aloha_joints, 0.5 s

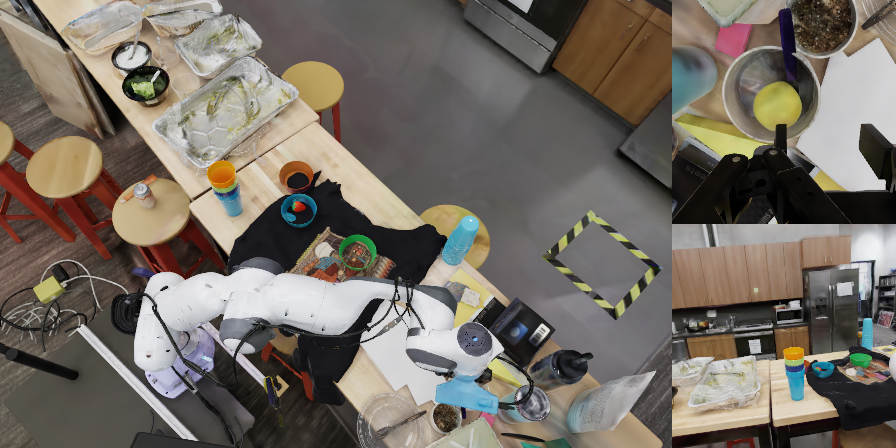R joints -49 39 -15 -66 8 114 -90, 392 -677 184, 4 -15 -99, -44 88 -15, 57. Camera 19 -553 1449, 36 29 -89, 64 -77 1
[-0.864, 0.683, -0.261, -1.160, 0.148, 1.994, -1.574, 0.64]

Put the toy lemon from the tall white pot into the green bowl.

[-0.940, 0.815, -0.228, -0.962, 0.192, 1.930, -1.633, 0.64]
